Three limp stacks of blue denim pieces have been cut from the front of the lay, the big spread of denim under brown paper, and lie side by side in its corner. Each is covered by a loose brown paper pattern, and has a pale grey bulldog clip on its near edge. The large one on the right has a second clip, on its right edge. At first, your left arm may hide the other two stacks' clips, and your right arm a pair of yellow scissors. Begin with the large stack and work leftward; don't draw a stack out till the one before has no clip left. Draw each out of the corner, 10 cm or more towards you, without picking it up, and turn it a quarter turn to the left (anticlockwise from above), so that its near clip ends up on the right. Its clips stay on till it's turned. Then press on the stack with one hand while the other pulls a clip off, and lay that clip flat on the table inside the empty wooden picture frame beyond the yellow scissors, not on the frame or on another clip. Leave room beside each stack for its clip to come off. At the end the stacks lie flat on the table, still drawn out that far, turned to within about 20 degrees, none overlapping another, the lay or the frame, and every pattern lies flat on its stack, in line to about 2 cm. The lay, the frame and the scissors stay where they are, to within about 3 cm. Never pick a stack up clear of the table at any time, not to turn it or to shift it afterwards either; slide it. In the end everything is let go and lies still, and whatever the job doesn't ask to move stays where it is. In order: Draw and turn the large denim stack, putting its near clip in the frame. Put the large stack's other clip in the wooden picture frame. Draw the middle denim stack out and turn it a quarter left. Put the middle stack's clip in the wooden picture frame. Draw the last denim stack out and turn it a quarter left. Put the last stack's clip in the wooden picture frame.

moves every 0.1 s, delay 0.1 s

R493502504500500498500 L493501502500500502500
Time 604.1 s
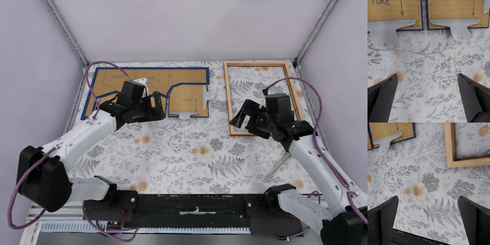C561 R556679342470572563587548488088 L473684357529576559595470491086

R486504507500499496500 L486502503501499504500
R468509517499498491500 L467505507501499509500
R454508528501498487500 L449507511502498513500
R443505539504499484500 L435509513503497517500
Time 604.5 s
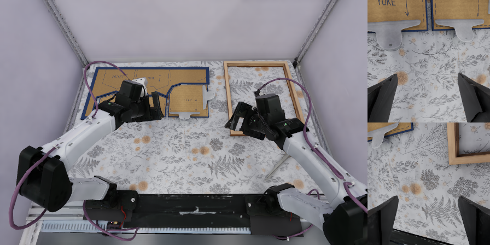C561 R550684342471577557590541489088 L468685358526576559596473492086

R441501547507501483500 L432509512503498519500
R442500550508503483500 L440507510503500519500
R442501550508504483500 L447504510504501518500
R442503547507503482500 L461502508503502514500
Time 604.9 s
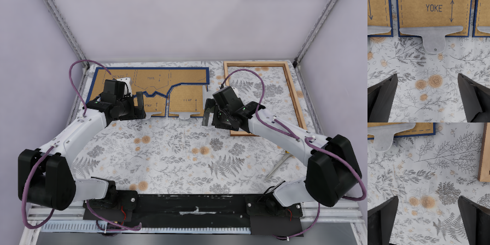C561 R529689352482582555597524496088 L450688362512579560599487497086

R444506542505503481500 L471501507503501511500
R450509536503503481500 L483498507503501507500
R456512531502503482500 L490498506503501505500
R470513523501503486500 L493498505503500504500
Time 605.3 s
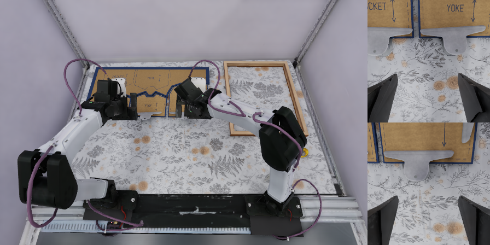C561 R510693363491581557599511499088 L442690362506580560600495496086

R479513516501503489500 L494498505503500503500
R492509509501503492500 L494498505503499503500
R496504507502503495500 L495498505503499502500
R499498504502502497500 L495497505503499502500
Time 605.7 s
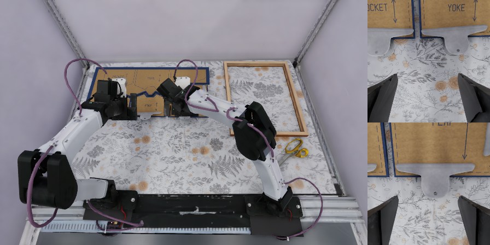C561 R499699370500582557600501499088 L442690362506579561600497494086

R500495503503502498500 L496498504
R500494503503502498500 L498498502
R500494503503502498500
R499494502502502498500
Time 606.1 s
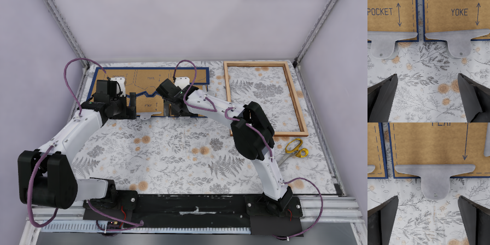C561 R499700370501582557600500498088 L441689364504578562600499495086

R499494502502501498500
R499495502
R501498500
R502501500
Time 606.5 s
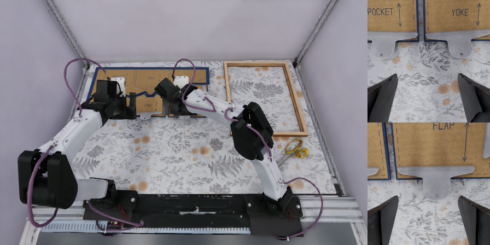C561 R498698371502581558600499497088 L441689364504578562600499495086

hold
hold
hold
hold
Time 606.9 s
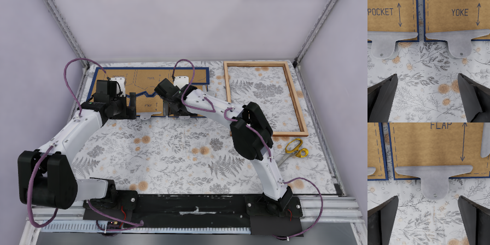C561 R499699371503581558600498497088 L441689364504578563600499495086

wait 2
R502503500
R505507500
R508518501
R512528501500498500500
R510534502
R506533506
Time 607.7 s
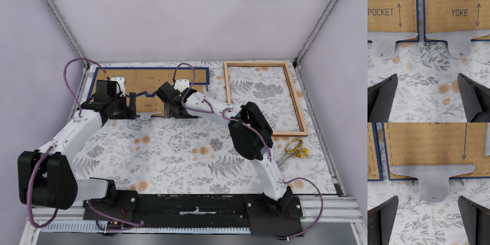C561 R499703370504581558600497497088 L441689364504578563600499495086

R501523510502498503500
R501522510501499503500
R504519507
R505514506
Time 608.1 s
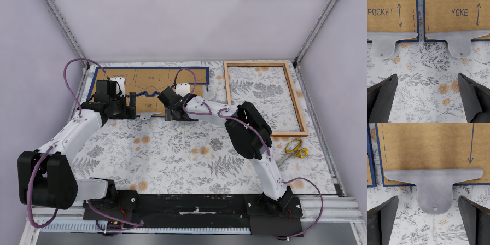C561 R499710371503580559600499498088 L441689364504578563600499495086

R506509506
R506506507
R505505506
R504504505
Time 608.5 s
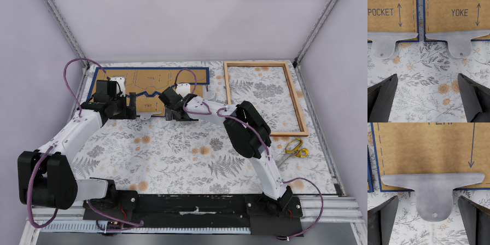C561 R500712372503580559600498497088 L441689364504578563600499495086

R502502504
R501501504
R501501504
R501501504
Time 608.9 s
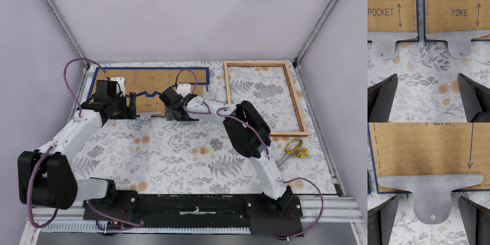C561 R501712372504581559600498497088 L441689364504578563600499495086

R500501503
R499500502
R498500501
R498500500
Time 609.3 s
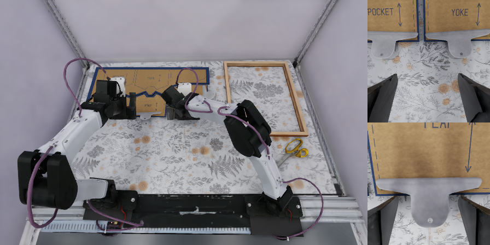C561 R501712373502581558600498498088 L441689364504578563600499495086

hold
hold
hold
hold
R502500500501500499460 L500500500500500500460
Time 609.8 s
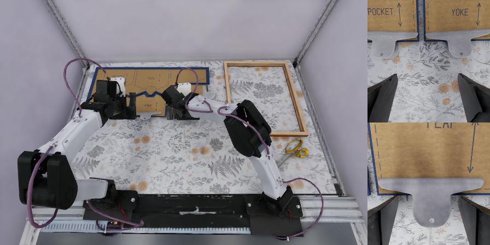C561 R501712373501581558600499499088 L441689363504578563600499495086

R503500501500500499460 L500500500500500500460
R503500501500500499460 L500500500500500500460
R503501501500500499460 L500500500500500500467
R503500501500500499460 L500500500500500500472
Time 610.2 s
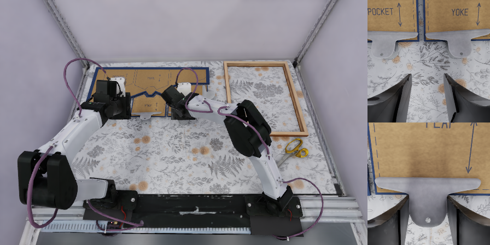C561 R501712374501581558600499499051 L441689363504578563600499495038

R503500501500500499460 L500500500500500500485
R503495501
R503491501
R503489498
R503487495
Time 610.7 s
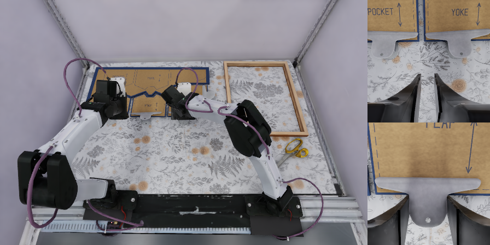C561 R501712374501581558600499499051 L441689363504578562600499495017

R503488487
R503488479
R504488466
R507488456
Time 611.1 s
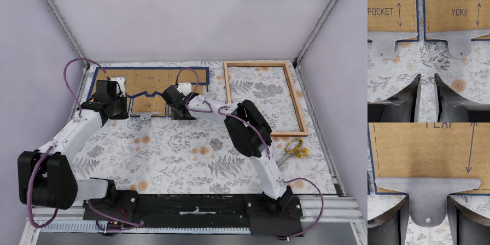C561 R501712373501581558600499499051 L441689363504578562600499495017

R505488445
R502488441
R502488442502502500490
R503488443503503500490
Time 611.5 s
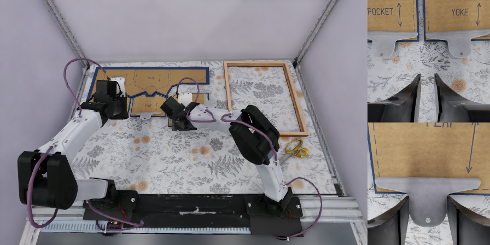C561 R502712358501583556600498501051 L441689363504578562600499495017

R504488445503504500490
R505488446504504500490
R507488446504503500490
R510488446504502500490
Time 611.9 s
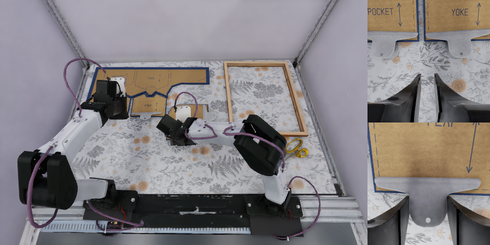C561 R500712341500583556600499503051 L441689363504578562600499495017

R515488447503497500490
R519488449504493500490
R526489453504485500490
R528489456505479501490
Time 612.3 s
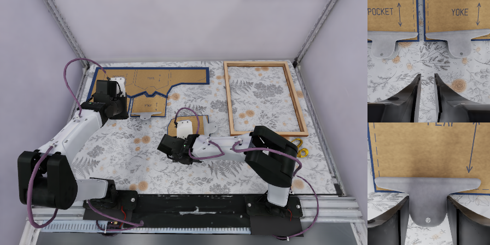C561 R503712325496583555599498510051 L441689363504578562600499495017

R529490462505473501490 L506501496498498498500
R527490466504469502490 L512503491497495497500
R524492471503466502490 L527506479494489493500
R523494475502464502490 L539509469492484490500
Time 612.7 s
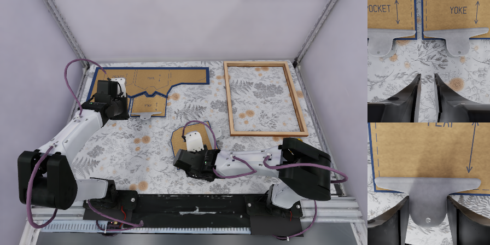C561 R514711313483582555595498532051 L443690362504579561600497497017

R521495480502463501490 L547511459489478487500
R520496484502462501490 L548513455487474486500
R519497490502461501490 L547514454486470486500
R521498495502461501490 L546515454486468486500
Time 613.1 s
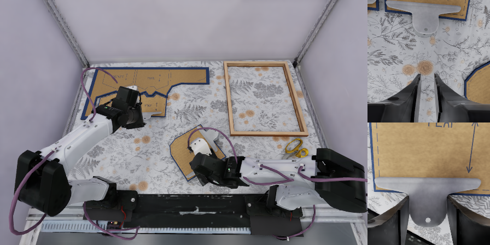C561 R522710307466582546579499561051 L460692351509584554598485508017

R520499499502461501490 L545516455485467486500
R517500500502459501490 L545517456485467487500
R514500503502458501490 L545518458485467488500
R512501505502457501490 L546517459486467488500
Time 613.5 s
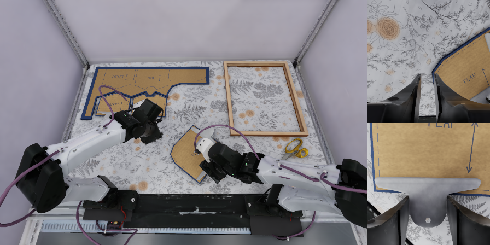C561 R529709309455582535560498580051 L475695338511589544592474529017

R510502505501458501490 L544516465489470489500
R507501503501459501490 L541515471492473491500
R501500502500463502490 L535517478495479494500
R496496502500467503490 L532518483498484496500
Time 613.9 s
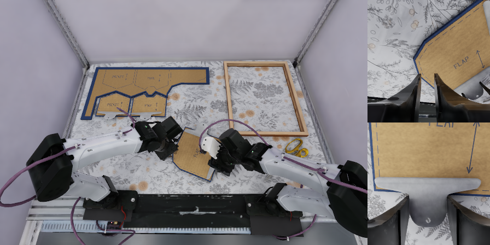C561 R535711314447583518529498596051 L491702322512594533579471554017

R493495501500474504490 L527515491501488497500
R493496498500479504490 L523513495503491498500
R494498494499485504490 L517509501504493499500
R494500493499490504490 L512506503504494500500
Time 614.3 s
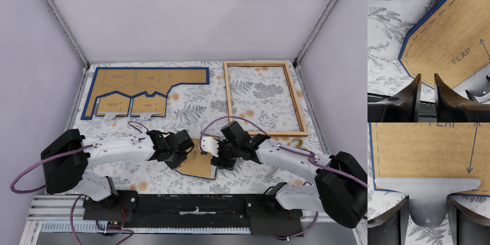C561 R535711317445583508510497599051 L498707316512595530574472561017

R494499493498494504490 L507503506504495501500
R494498494498496504490 L504500508504496501500
R495498494498496504490 L503499508504497501500
R495497495498497504490 L503498508504498501500
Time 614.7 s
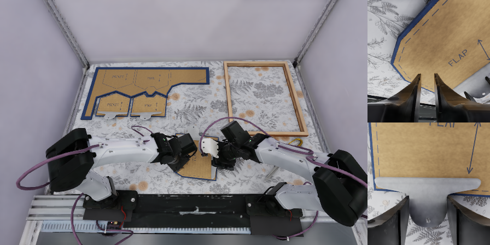C561 R535711316444583505504497600051 L501709315511594531572471563017

R495497495498497504490 L503498508504498501500
R496498495498498503490 L502498507503499501500
R497498496499498502490 L503498506503499501500
R498499497 L503498505
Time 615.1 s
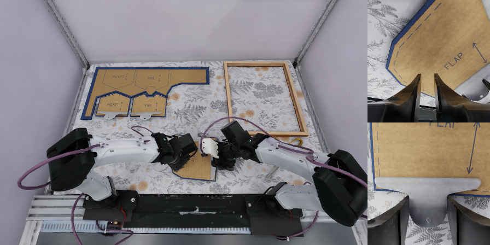C561 R534711316443582503502498600051 L501709316510594532571470563017

R499499498 L502498503
hold
hold
hold
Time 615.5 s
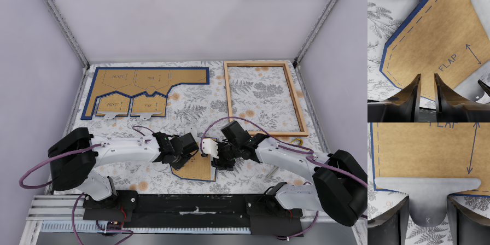C561 R534711315442581502501499600051 L501709317510593534571469563017

hold
L500507499
L500514499
L489525495498501505500
L477534490496501510500
L470532488495501512500
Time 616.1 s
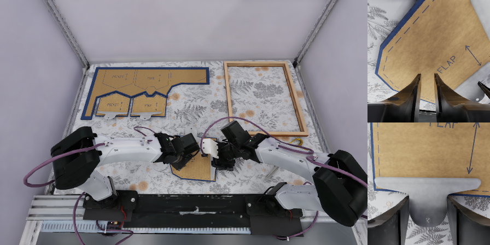C561 R534711315442581502501499600051 L502711318509593534571470563017

L471526488495501512500
R503499501 L440535476489502525500
R506499501 L409547463484503539500
R513497500 L403548460483503541500
